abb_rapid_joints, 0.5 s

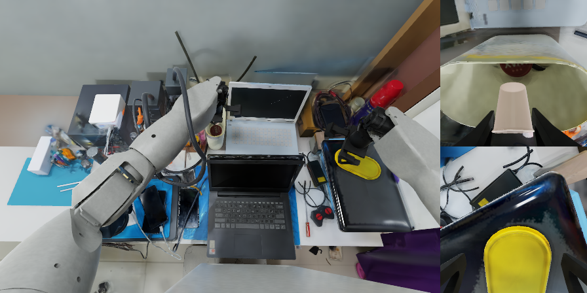R joints -9 -50 24 94 36 -46 79, 495 -398 208, 2 -4 -100, 88 -47 4, 88. L joints 35 17 -49 -67 -53 30 76, 649 83 165, 13 5 -99, -99 6 -13, 35. Torso joints -37. Base. Head 0 64. Camera 160 58 919, 43 -1 -90, 2 -100 2
T_ROB_R: MoveAbsJ [-8.9,-49.9,24.1,94.2,35.7,-46.3,79.1], vmax, fine, tool0;
T_ROB_R: g_MoveTo 88.3;
T_ROB_L: MoveAbsJ [35.4,17.2,-49.0,-66.7,-53.0,30.5,75.8], vmax, fine, tool0;
T_ROB_L: g_MoveTo 34.9;
Set_torso [-36.9];
Set_base [0.0,0.0,0.0];
Set_head [0.0,64.2];

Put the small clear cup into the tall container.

T_ROB_R: g_MoveTo 88.5;
T_ROB_L: MoveAbsJ [35.9,12.9,-49.6,-55.4,-53.3,28.0,70.1], vmax, fine, tool0;
T_ROB_L: g_MoveTo 32.3;
